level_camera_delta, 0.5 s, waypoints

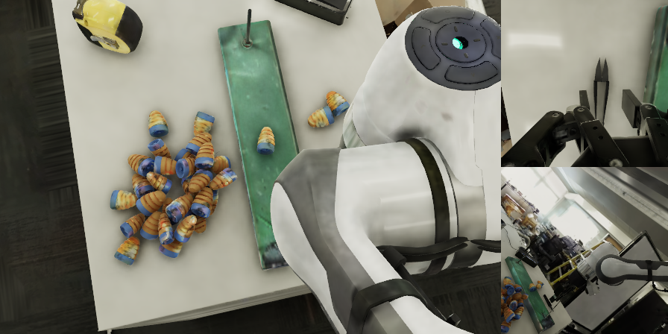R 127 660 163, -2 100 -1, -97 -2 -22, 39. Camera 700, 0 97 26, 100 0 0

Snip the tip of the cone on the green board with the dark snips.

R500531496500503498499
